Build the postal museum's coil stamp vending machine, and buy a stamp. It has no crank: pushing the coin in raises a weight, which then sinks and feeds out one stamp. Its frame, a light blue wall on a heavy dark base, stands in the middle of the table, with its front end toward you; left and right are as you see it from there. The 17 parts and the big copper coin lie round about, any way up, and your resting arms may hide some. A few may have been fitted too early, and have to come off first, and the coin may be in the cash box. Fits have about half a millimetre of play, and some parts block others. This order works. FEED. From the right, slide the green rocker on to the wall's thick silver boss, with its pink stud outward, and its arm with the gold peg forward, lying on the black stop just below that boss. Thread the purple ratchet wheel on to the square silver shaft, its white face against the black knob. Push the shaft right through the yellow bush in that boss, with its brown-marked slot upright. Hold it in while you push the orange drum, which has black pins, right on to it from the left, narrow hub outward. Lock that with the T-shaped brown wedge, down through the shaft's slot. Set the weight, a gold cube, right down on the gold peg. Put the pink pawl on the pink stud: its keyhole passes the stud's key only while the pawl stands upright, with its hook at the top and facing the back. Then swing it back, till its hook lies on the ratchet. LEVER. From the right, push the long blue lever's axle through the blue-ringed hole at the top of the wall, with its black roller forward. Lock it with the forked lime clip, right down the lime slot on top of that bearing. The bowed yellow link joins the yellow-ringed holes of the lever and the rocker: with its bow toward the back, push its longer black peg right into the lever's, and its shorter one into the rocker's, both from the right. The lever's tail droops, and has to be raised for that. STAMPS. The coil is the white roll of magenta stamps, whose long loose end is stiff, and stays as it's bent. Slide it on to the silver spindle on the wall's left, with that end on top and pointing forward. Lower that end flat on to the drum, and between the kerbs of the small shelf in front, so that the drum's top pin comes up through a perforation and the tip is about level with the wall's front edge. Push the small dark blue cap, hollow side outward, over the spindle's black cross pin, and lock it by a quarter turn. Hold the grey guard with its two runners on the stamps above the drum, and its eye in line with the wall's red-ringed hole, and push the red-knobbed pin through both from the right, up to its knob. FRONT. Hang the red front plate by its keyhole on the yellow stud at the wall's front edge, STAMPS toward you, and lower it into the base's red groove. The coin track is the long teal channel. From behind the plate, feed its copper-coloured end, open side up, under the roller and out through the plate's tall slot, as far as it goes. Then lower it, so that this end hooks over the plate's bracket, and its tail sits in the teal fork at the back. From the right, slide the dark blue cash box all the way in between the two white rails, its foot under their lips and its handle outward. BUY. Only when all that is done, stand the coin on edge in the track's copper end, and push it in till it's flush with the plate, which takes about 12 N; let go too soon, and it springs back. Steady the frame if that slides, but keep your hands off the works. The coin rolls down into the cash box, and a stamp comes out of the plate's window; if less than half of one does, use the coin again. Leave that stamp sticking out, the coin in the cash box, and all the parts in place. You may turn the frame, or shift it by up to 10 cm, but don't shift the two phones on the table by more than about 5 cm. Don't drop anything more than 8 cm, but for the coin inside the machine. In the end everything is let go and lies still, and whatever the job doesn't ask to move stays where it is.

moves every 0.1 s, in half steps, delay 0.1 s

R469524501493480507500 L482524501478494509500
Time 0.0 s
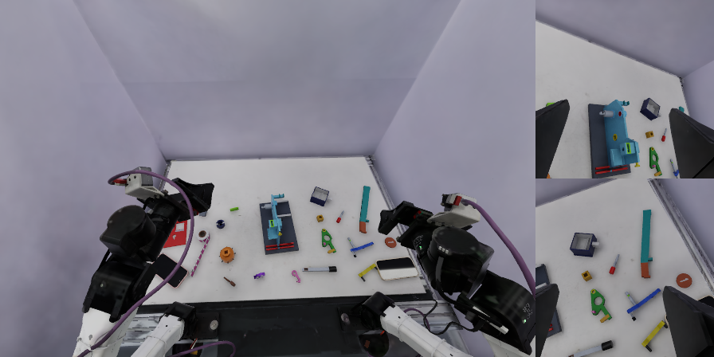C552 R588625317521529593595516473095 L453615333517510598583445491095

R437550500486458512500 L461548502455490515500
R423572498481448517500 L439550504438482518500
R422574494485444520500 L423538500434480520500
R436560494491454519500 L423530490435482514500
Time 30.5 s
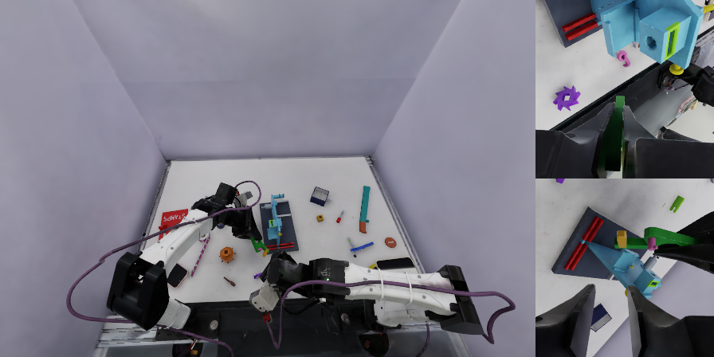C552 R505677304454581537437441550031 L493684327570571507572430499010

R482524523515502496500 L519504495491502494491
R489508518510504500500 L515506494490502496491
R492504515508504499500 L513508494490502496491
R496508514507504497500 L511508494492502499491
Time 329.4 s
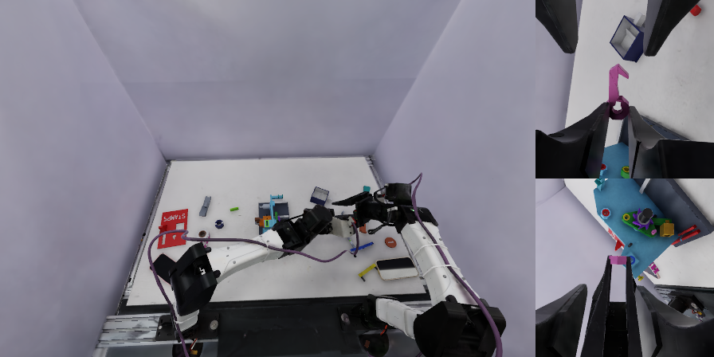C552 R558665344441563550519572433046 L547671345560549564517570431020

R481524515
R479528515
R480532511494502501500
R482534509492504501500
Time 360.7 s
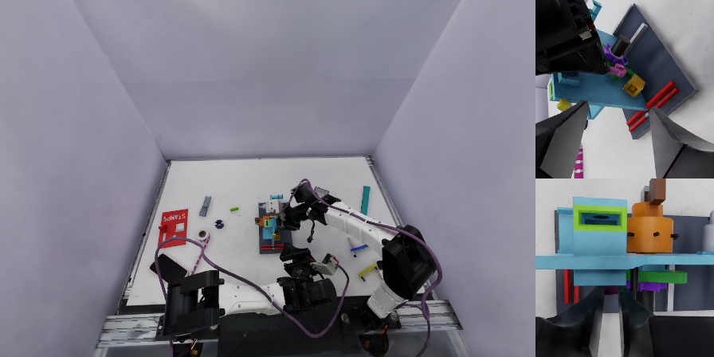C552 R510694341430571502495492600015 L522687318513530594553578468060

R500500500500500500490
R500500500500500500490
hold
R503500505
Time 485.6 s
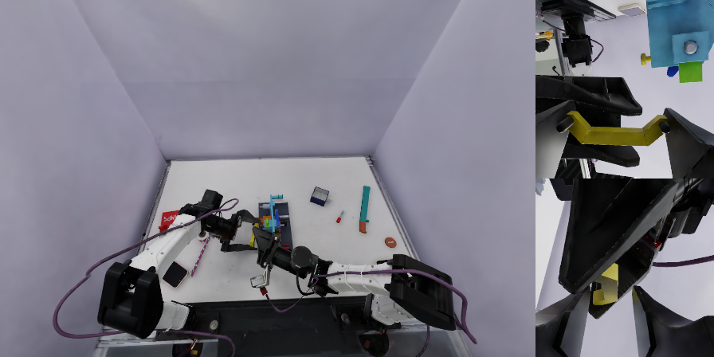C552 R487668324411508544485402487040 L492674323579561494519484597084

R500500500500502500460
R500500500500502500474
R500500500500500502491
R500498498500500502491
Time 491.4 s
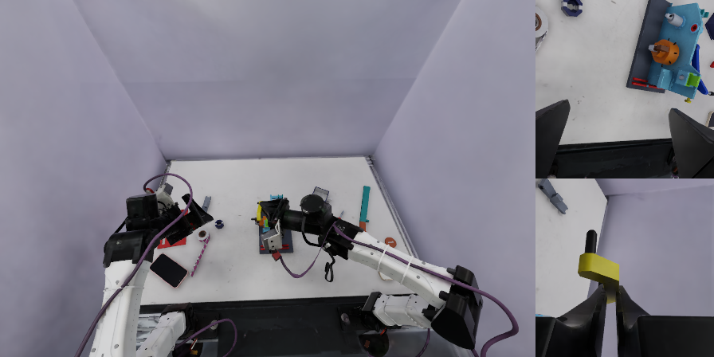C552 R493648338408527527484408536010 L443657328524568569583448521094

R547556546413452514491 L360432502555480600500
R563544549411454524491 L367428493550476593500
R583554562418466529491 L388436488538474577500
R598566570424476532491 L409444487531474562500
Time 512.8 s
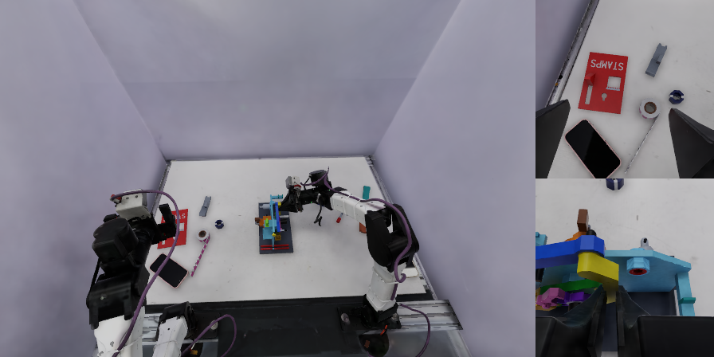C552 R510690361404529495496503600010 L417641324477537590597501525094

R506500503
R506500503
R504500503
R504500503
R504500503
R504500501
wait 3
R500500500
R500500500500500500524
R500500500500500500524
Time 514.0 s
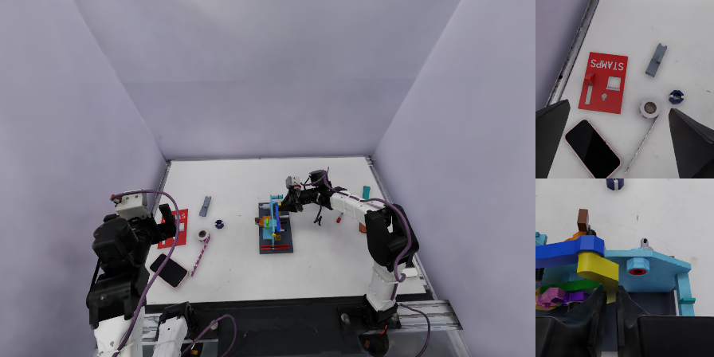C552 R510690361404529495495503600011 L417641324477537590597501525094

R500500500500500500522
hold
hold
hold
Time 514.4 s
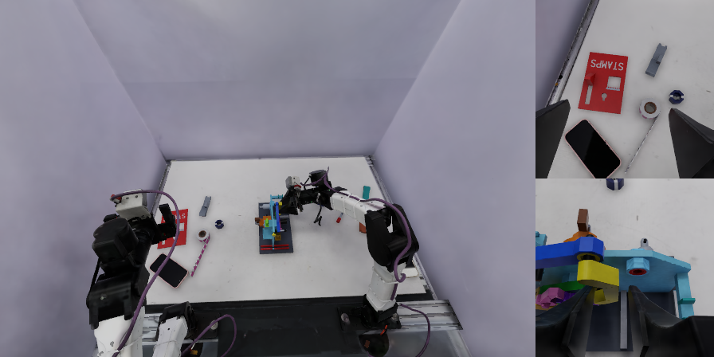C552 R510690361404529495495502600033 L417641324477537590597501525094

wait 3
R511498496496498499500
R521496493
R535490494
R549484500
R554476505
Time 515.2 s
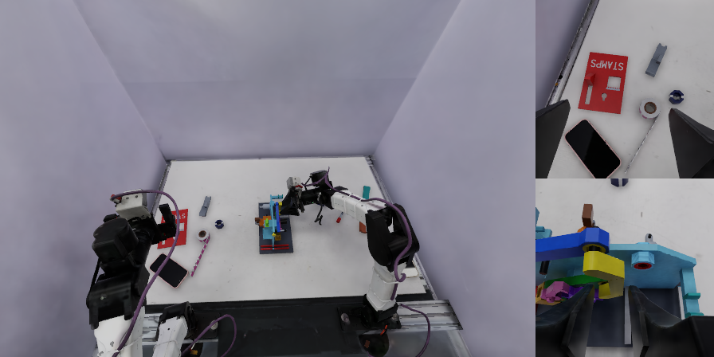C552 R512690360405529493494504600033 L417641324477537590597501525094

R552470506504500503500
R534474501
R519478495
R507480493
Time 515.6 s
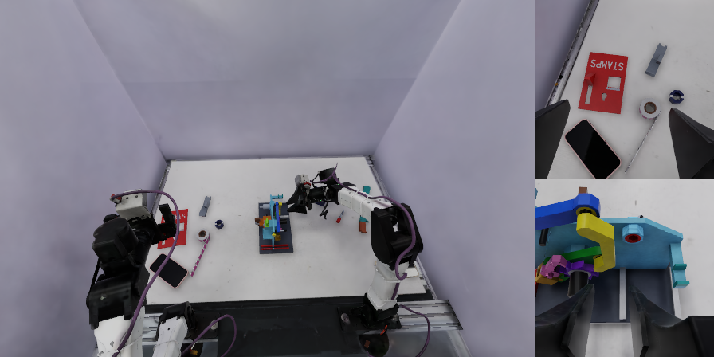C552 R519690362405530495496504600033 L417641324477537590597501525094

R503478494
R503478496
R504478499
R504480499
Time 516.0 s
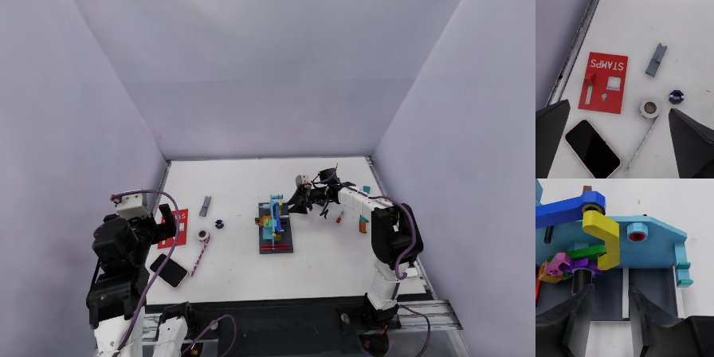C552 R519689361405529493494505600033 L417641324477537590597501525094

R504482501
R502488502
hold
R500504500
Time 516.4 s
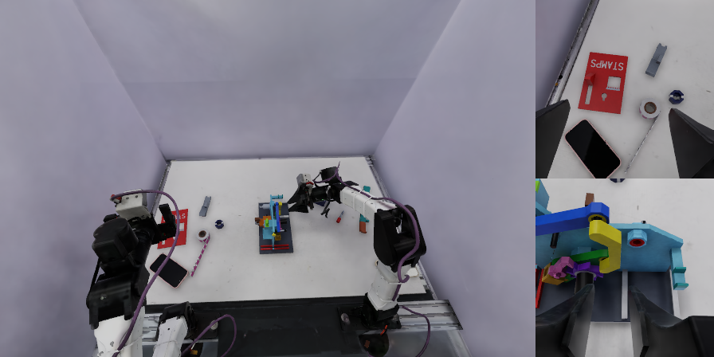C552 R520686361404528494494503600033 L417641324477537590597501525094

R500506500
R500506500
R500506500
R500506500
R500506500
R500504500
R500504500
R500506500
R500504500
R500504500
R500504500
R500504500
R500504500
R500506500
R515492508503502505484
R532480517510502512484
R522486514508502515471
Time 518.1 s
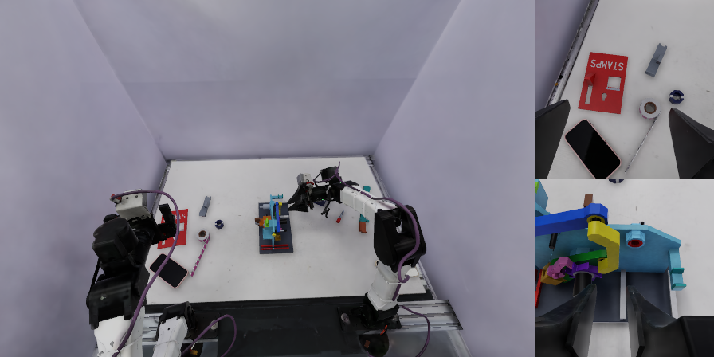C552 R520686362404528495495502600024 L417641324477537590597501525094

R503496505505500517482
R470504483502496512491
R450502474499492508500
R453492478501492506500
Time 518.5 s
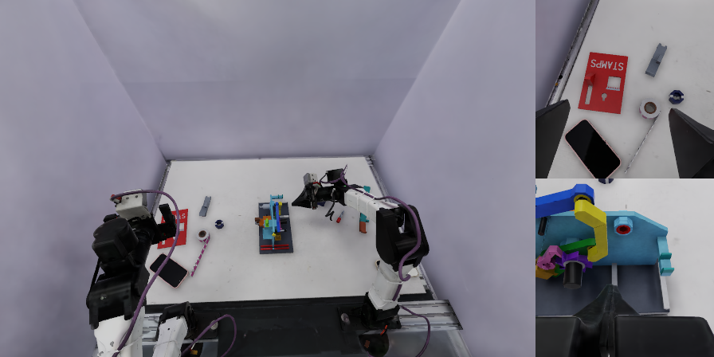C552 R523688364403523498498501600000 L417641324477537590597501525094

R464484484503494505500
R483490491
R493492493
R495490493
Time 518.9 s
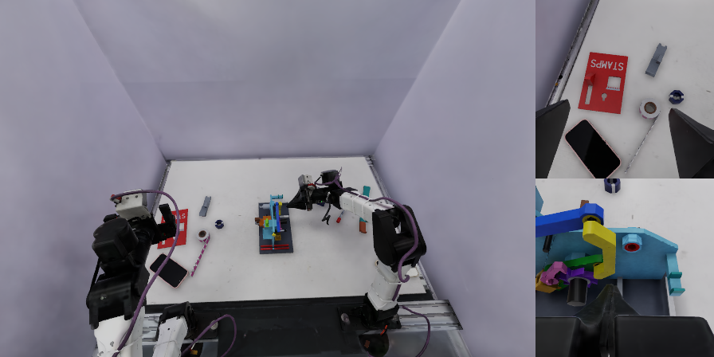C552 R518687362402521496496500600000 L417641324477537590597501525094

R495492491
R495492491
R495492493
R495494495
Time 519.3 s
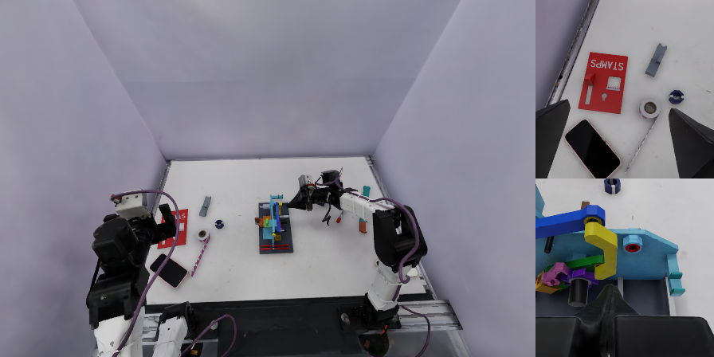C552 R518687362402521496496500600000 L417641324477537590597501525094

R496498497
hold
hold
hold
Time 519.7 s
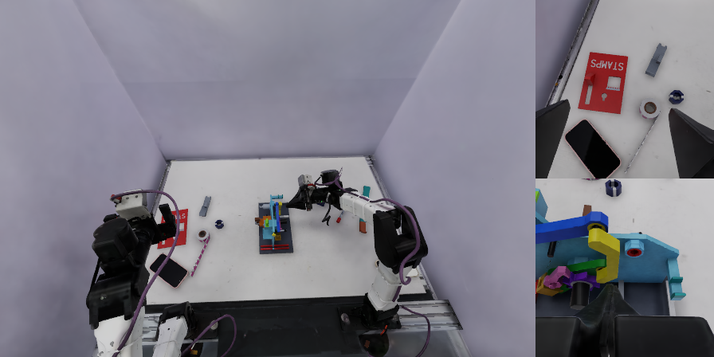C552 R518686361402521495495500600000 L417641324477537590597501525094

R494502499
R488500498
R482502497
R484502499
R486504502
R485504506
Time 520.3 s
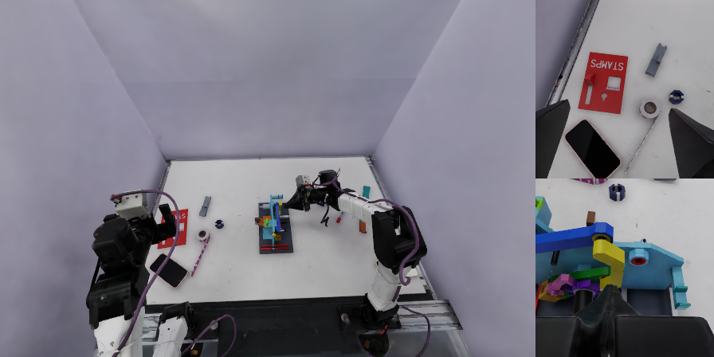C552 R515685360402520494494500600000 L417641324477537590597501525094

R489506506
R489508506
R491510509
R491512509
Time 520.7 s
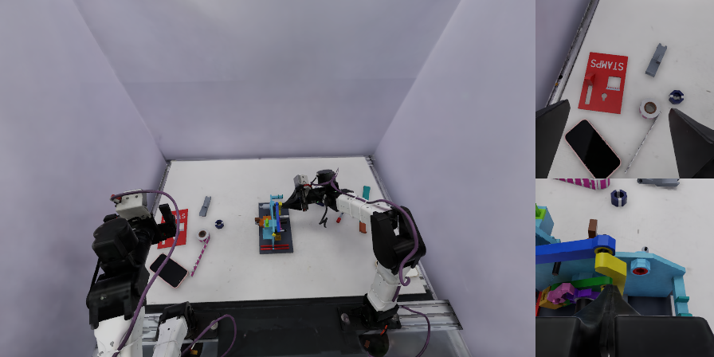C552 R513684360402519493493499600000 L417641324477537590597501525094

R489512508
R489514508
R489514508
R489514508
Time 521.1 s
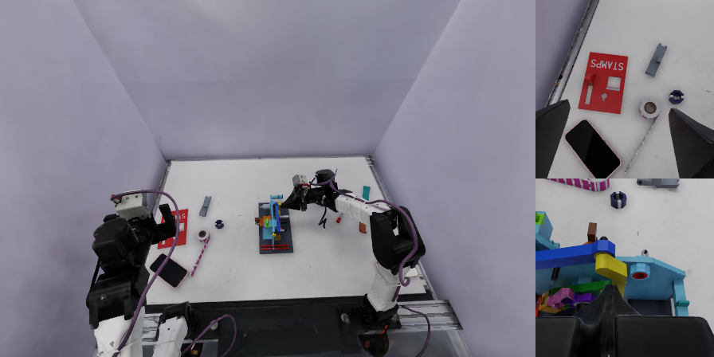C552 R512684360402519493493500600000 L417641324477537590597501525094

R489514508
R489514508
R489514508
R489514508
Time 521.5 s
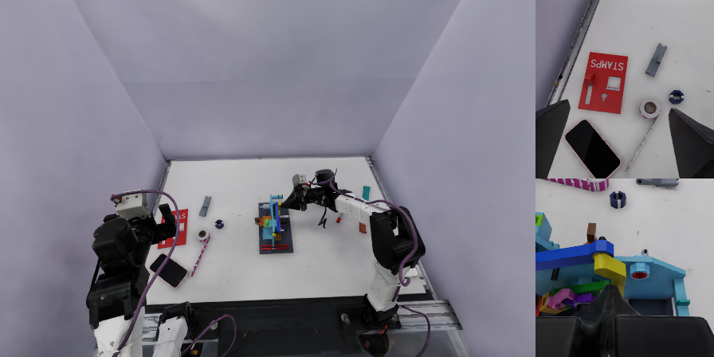C552 R512684360402519494494501600000 L417641324477537590597501525094

R500500500500500500500
R500500500500500500500
hold
hold
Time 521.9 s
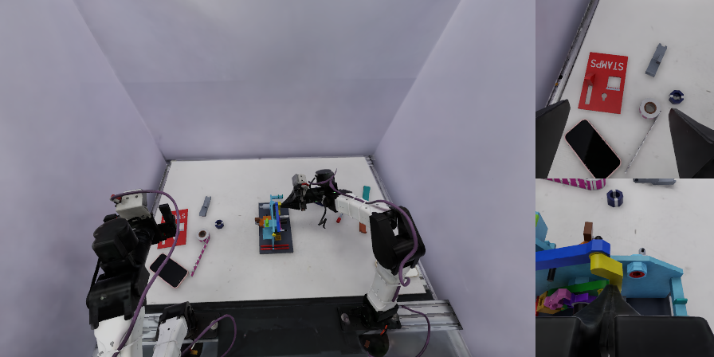C552 R512685360402520495495501600000 L417641324477537590597501525094

R502500500
R506500503
R506500501
R508500501
R508500501
R510500502
R514500498498500500500
R521502497496500499500
R521502497
R527500498
R528498500
R532496503500500502500
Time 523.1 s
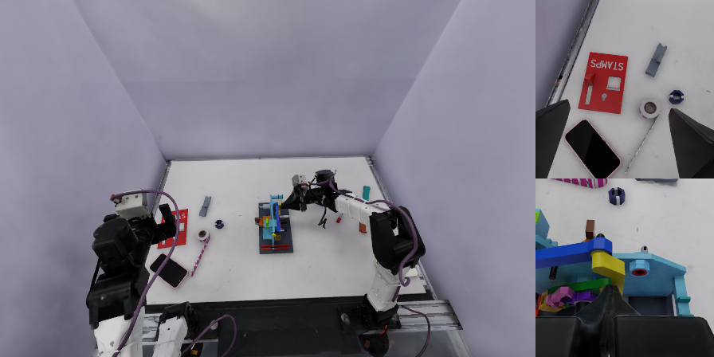C552 R512685360402521495495502600000 L417641324477537590597501525094

R536494506
R533490507
R527490506
R522488503
